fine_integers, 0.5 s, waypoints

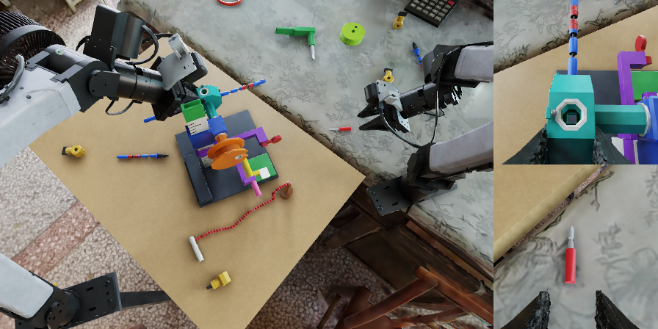R 187 -361 45, 23 67 -71, 95 -33 0, 32. L 288 11 186, 4 -70 -72, -100 -5 -1, 26. Camera -83 15 709, 36 -10 -93, -32 -95 -2
18654,-36096,4470,-20768,-14821,-8641,3215,28802,1059,18557,18187,-17346,7446,2605

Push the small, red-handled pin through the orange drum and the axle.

19560,-34697,2413,-21067,-14719,-8559,3108,28802,1059,18558,18177,-17342,7459,2198
